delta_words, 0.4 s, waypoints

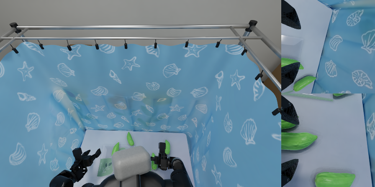R 90 1244 327, -14 92 36, 98 17 -4, 82. L -397 1110 359, 11 62 77, 97 -23 5, 79. Camera 1313, -2 77 64, 100 3 0

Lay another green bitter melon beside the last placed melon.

R left 5 down 42 away 1 ccw 1 close 10 L right 0 tipaway 0 open 1
